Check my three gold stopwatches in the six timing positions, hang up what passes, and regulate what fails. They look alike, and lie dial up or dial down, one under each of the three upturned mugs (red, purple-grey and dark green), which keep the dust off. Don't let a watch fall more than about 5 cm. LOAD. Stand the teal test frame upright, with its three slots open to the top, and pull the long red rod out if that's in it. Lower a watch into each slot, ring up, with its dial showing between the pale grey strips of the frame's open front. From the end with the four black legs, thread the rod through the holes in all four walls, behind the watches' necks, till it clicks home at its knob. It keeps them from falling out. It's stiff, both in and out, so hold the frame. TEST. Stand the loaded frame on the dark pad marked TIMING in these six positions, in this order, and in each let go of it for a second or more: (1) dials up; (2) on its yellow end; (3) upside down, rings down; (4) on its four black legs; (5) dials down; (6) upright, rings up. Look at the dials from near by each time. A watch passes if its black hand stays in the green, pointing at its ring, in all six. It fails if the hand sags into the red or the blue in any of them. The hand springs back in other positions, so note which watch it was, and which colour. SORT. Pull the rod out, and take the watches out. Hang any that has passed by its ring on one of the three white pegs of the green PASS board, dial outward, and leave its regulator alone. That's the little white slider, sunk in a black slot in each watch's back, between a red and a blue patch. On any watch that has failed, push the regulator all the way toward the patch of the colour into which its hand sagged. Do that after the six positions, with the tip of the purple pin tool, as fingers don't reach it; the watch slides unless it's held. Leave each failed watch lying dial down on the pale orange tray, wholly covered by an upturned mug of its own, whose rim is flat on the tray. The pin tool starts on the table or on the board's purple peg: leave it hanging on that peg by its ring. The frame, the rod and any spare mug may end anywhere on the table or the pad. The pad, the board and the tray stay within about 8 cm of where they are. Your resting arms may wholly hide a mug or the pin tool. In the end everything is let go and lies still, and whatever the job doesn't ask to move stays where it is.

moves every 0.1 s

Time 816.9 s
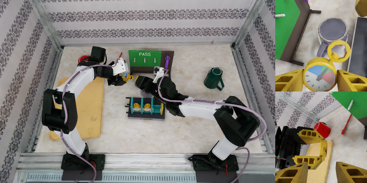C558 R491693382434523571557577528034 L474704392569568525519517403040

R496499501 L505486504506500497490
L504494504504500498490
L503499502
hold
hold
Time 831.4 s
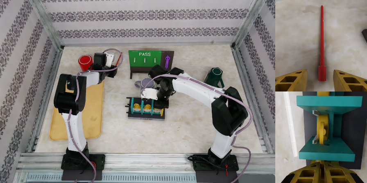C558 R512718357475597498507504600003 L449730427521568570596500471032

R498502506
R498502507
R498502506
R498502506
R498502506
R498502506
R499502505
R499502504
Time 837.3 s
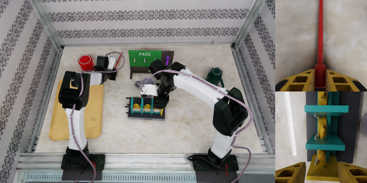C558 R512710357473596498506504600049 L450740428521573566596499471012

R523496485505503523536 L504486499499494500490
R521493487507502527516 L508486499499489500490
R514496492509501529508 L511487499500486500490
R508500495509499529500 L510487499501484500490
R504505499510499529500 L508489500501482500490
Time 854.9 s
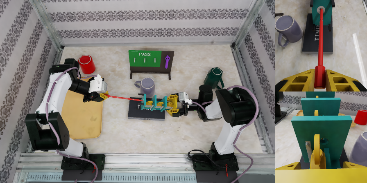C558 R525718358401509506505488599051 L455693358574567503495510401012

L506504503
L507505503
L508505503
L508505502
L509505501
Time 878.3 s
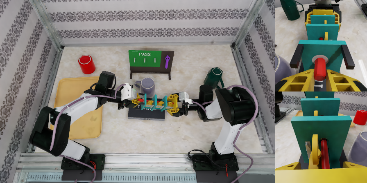C558 R525718359401509506505488599051 L491706359589545503498512401018

L498501500500499500510
L499498502
L499497502
L499497502
L493496502
L487495501
L483494499
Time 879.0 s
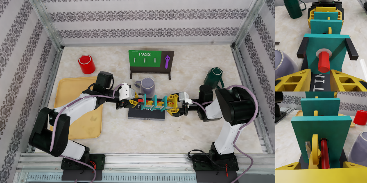C558 R525718358401509506505488599051 L488706360589545506501513401023

L482495496
R487502502496502494490 L480494493498497501500
R474504505492503488490 L478492494496490502500
R465507509491505483490 L482491494494485503500
R464509515491506481490 L485496497489481506500
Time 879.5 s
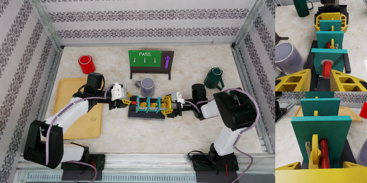C558 R517720358402519505504495600051 L481701359588545515510515402023

R479517516493506484490 L488501501485477508540
R491522513495505488490 L488505503483475509540
R499520510498503493490 L487505503482474509530
R499517509499502495490 L487505502482473509510
R498508509 L487505503483472509505
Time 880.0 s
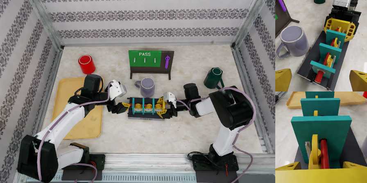C558 R514728359405532506507501600051 L476701359578555530535502406072

R497500509 L487501505484472509500
R498500508 L486497507486472508500
R498500508 L485493509487471508500
R498500508 L485489509488471508500
R498500508 L486488509489471508500
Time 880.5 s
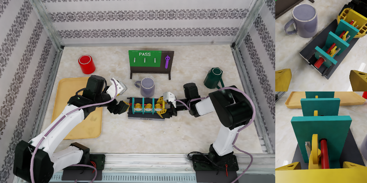C558 R513728360405532507507500600051 L472701359561569539560491421072

R498500506 L485488509489471508500
R499500503 L484489508489471509500
L483491508489471509500
L483494507488471509500
L482497506488470510500
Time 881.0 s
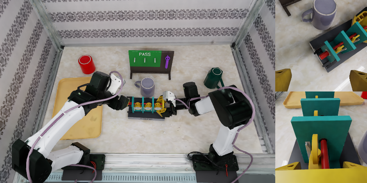C558 R513727361406532507507499600051 L468698359543579544581488442072

L482496506488470510500
L483494506489472510500
L483494506490473510500
L485496504492478509500
L485496503492478509500
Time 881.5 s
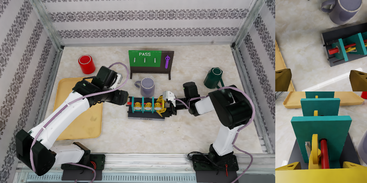C558 R513727361406532507507499600051 L465696360525588541594489468072

L485496502492477509500
L488495503494480508500
L490496503497486507500
L492497502499491506500
L494497503500494505500
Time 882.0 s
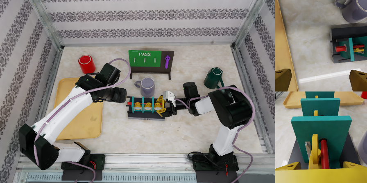C558 R513727361406532507507499600051 L462696359515592538598491483072

L496496504501495504500
L498495505502496504500
L498496505502497503500
L498498503501498502500
L498500502
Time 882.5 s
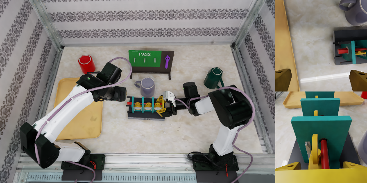C558 R513727361406532507507499600051 L461695361510591539599495486072

hold
hold
hold
hold
R500501500500500500525 L514505497501500499500
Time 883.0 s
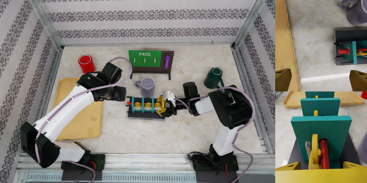C558 R513728361406532507507499600054 L461695361510592539599495487072

R500501500500500500525 L528510494503499499500
R500500500500499500517 L537513492504499498500
L540517494505497497500
L538519497506494497500
R501501497 L536521497506494497500
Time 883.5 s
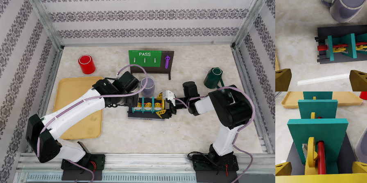C558 R513727362406533508508498600075 L476699356511590542599495484072

R501502497 L537521497506494497500
R501501497 L537520497507494496500
R500501498 L537520498507494496500
R506498498500501501500 L538519497507494496500
R511496498501503501500 L537518498507494496500
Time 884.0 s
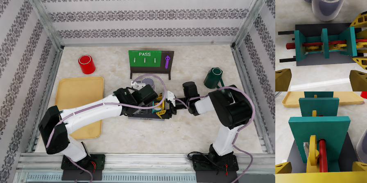C558 R513728362406533508508499600075 L492706352511588546599495486072

R514495497501504501500 L535515499507494495500
R514494496501504501500 L528507502506495495500
R516489497503502502500 L519499505506495494500
R518487497503501502500 L511495507505496495500
R519488496 L506496506504498496500
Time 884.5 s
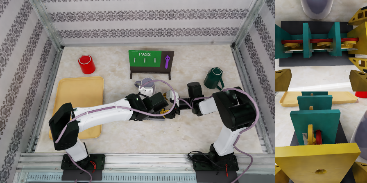C558 R518727363406533512512498599075 L499710350511586550599493490072

R515491493 L505497505503499497500
R512493491 L505498504503499497500
R511493491 L504498504502499498500
R511492493 L504499503
R511491494 L502500502
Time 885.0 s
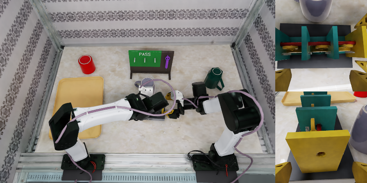C558 R523726362406533512512499599075 L500709351512585552599492491072

R510491495 L502500501
R509490496
R506490497
R503490498
R501490499503499502500
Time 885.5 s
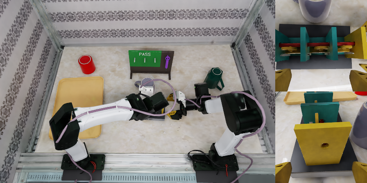C558 R525726360406534511511500599075 L500709352512585552599491491072

R501489500503499502500
R501489501503500502500
R501489501503500502500
R501491501
R501495500
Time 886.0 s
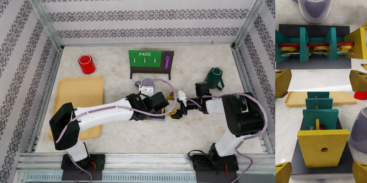C558 R525723360406532511511497599075 L500709352512584552599491491072

hold
hold
hold
L499506503499500502500
L500512507499499504500
L500516509498499505500
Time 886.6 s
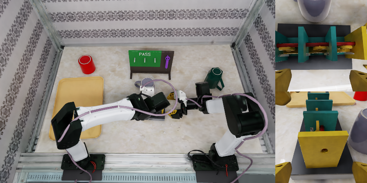C558 R525723360406532511511497599075 L501711352511585551599493491072

L499516509498499505500
L498511509499498503500
L497507510499498502500
L498506510
L498507510499498502500
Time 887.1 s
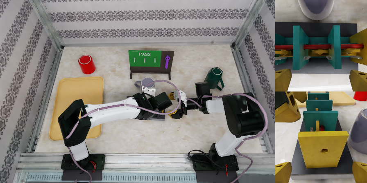C558 R525723360406532511511497599075 L501716354506587550600497493072

L498507508
L498506507
L497506507499499502500
L497504506
L497503506
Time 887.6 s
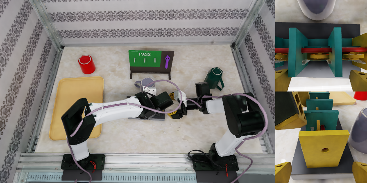C558 R525723360406532511511497599075 L502718355504587549600499494072

L496502504
L496501504
L496501504
L496501504
L497501503
L498501502
hold
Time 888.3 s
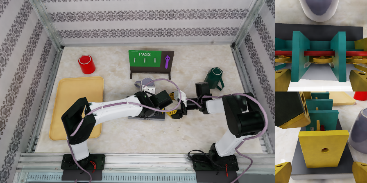C558 R525723360406532511511497599075 L501718356503587549600499495072

hold
hold
L500501499500501500469
L500501499500500500469
L500501499500500500484
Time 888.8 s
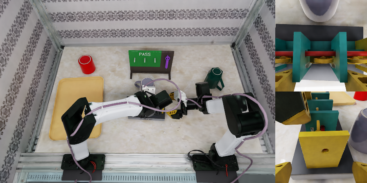C558 R525723360406532511511497599075 L501718356503587549600500494058

L500501499500500500484
L500501499500500500484
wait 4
R508497500 L500486499501503500490
R515494500 L499470498503506499490
R515494499 L498467498503506499490
R516492497 L498459498503511505490
R517490496499496500500 L499450499503515509490
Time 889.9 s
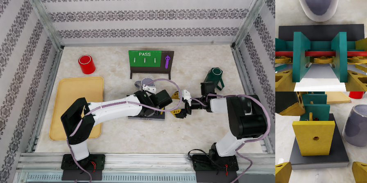C558 R532722361407533515514496599075 L500715356502587548599505488058

R520488496499496501500 L500446500503518513490
R520487494499496501500 L497450500503519516490
R519487490498495502500 L492461497502520520490
R519488488497495502500 L489471496502521524490
R519488488496495502500 L488479497502521526490
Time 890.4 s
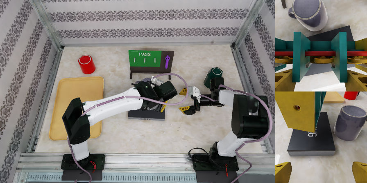C558 R542717364408534517514491599075 L502702356500587549592519466058

R519490486494495503500 L488482498503521526490
R510495485492496504500 L489483499503521525490
R502497485492496504500 L490484500504521525490
R496498486493496504500 L491486501504521524490
R496498491493497504500 L491487501504521524490
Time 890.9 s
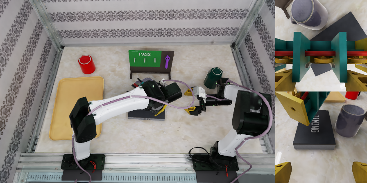C558 R547716362407535514512491599075 L501701356490586550572540444058

R496498493493498504500 L491488501504521524490
R496498495493498504500 L492486502505521524490
R497498496494499503500 L492486502505521524490
R498497496495499503500 L492486503505521524490
R498498496496500502500 L492485503505521524490
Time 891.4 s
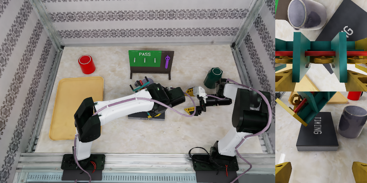C558 R546716361406533512511495599075 L501701355483583553544555429058

R499499497 L492485503505521525490
L492485503505521525490
L492485503506521525490
L492485503506521525490
L491485503506521525490
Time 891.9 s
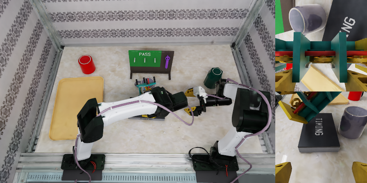C558 R546715360406532511511497599075 L502701356479578560511562423058

L490487503505521526490
L490490503505521527490
L489492502505521528490
L489493502505521528490
L491492503505521527490
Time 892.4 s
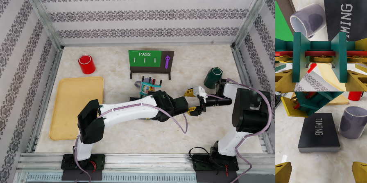C558 R546715360406532511511497599075 L501701355476572565479562424058

L493491504506522526490
L494490504506522525490
L495488504506522524490
L496485504507522523490
L496482504507522522490
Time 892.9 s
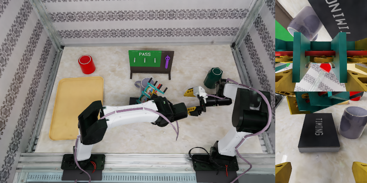C558 R546715360406532511511497599075 L501705355475566571441548435058

L495482503508522522490
L495480503508521520490
L495480503508521519490
L496482504508521519490
L497487504508522519490
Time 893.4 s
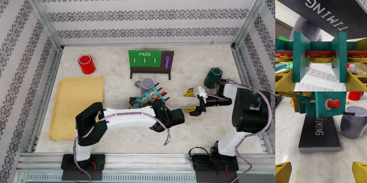C558 R546715360406532511511498599075 L500709355478560577416528454058

L498492504509522519490
L500497504509522518490
L502499504509522517490
L504499505508518514490
L505496505508514511490
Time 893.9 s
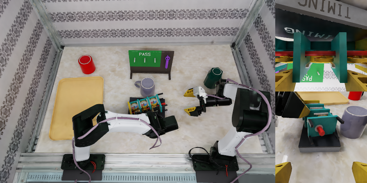C558 R546715360406532511511498599075 L499719354485556581403505478058

L506493506509511508490
L505490505508507504490
L503493503507503502490
L502495503506501501490
L500497502505499501490
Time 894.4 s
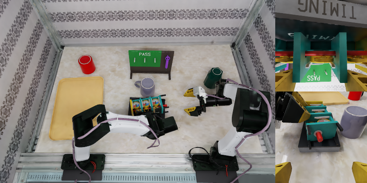C558 R546715360406532511511497599075 L500720355488554583401501486058

L499501502505499502490
L498501501504499502490
L499503501504498501490
L499505501503498501490
L499506500502498501490
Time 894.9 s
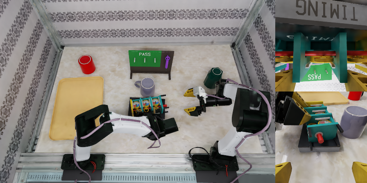C558 R546715360406532511511497599075 L501721356487551585401499486058

L499505500
L499505499
L499504499
L499504499
L499504499
L499504498
L499504498
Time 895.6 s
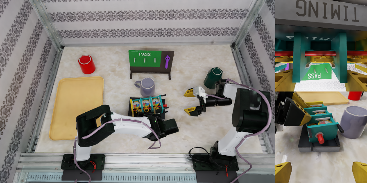C558 R546715360406532511511497599075 L501722356486549586401499485058

L499504499
L500503499
L500503499
L500503498
L500503498
L500503499
L500503499
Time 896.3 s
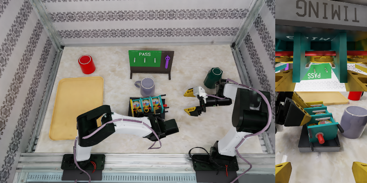C558 R546715360406532511511497599075 L501722356486549586401499485058

L500503499
L500503498
L500502499
hold
hold
L500502499
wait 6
R491488498499498497500 L500501499500500499516
R482477496497496494500 L500502499500500499516
R479472496497495492500 L500501500500500500512
R478467498495495491500 L498491504504501503500
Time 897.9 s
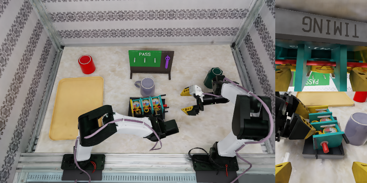C558 R541711358407536507506496600075 L501725355487554583402502483072

R478466499492497490500 L498489504504502504500
R480470497491497491500 L498490503504502504500
R479468494490497490500 L498490503504502504500
R479467493489497489500 L498490503504501504500
R480469493490498489500 L498491503504501502500
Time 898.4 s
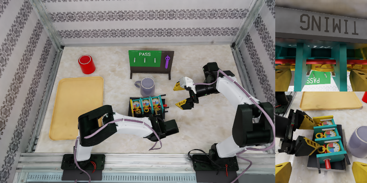C558 R531697359412547498498501600075 L501724355486552584401500484072

R482470492491498490500 L499489497503502500500
R485473492491499490500 L500489493502503499500
R486475493492498491500 L501488490502503497500
R488479494493499492500 L504488489502503496500
R492487495493500493500 L503490492501502496500
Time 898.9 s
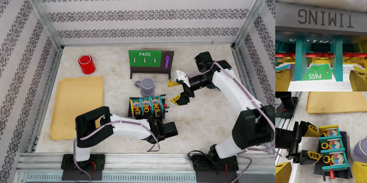C558 R525687357416553493494505600075 L501722353488550586401499487072

R496496497494500495500 L502490492501502496500
R499500499495501496500 L501490491501503496500
R500501501496500497500 L502489490501504496500
R499501501497500498500 L504489490501504496500
R499500502498500498500 L505490491501503495500
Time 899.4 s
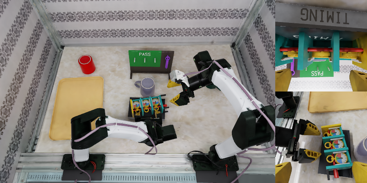C558 R524686356417556491495509599075 L501720350493550586400501491072

R498500502 L504490491501503496500
R498500502 L503491491501503496500
L502492494501502496500
L502493497501501496500
L502495498501501497500
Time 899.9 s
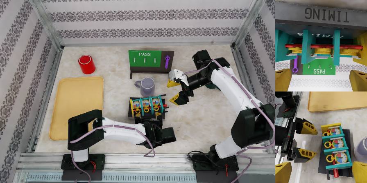C558 R524686356418557490495511599075 L501718347496549587400502494072

L502495499501500497500
L502495498500500497500
L502495498500500497500
L502495499500500497500
L502497499
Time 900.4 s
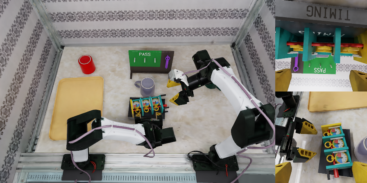C558 R524686356418557490495511599075 L501717347497549587400503495072

L502499500
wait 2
L501503506500498500500
L501506511500496500500
L501508516500495501500
L502510518500494501500
L502511517499494502500
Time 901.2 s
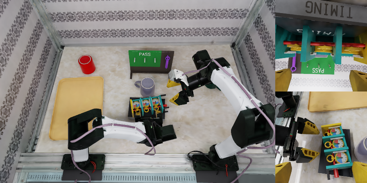C558 R524686356418557490495511599075 L501718350495549587400504492072

L502511514499496502500
L501510513499496502500
L501511513499496503500
L502511512499497503500
L502511510499497503500
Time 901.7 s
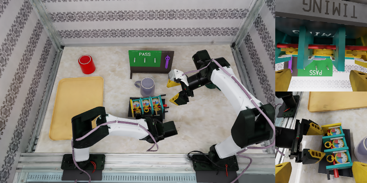C558 R524686356418557490495511599075 L501719353491549587401503488072

L501511510499497503500
L501510509499498503500
L501509507499498503500
L501508506
L502508505
L502508505
